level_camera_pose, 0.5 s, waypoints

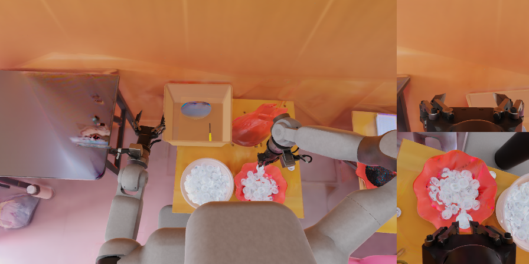R 266 1150 260, -9 98 -15, -96 -13 -24, 19. L -184 1048 458, 14 26 96, 99 -1 -14, 88. Camera 1328, 0 94 34, 100 0 0
R567787315491598485404487476019 L454762365514526596599499486088

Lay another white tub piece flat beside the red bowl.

R607808316501592461402494483013
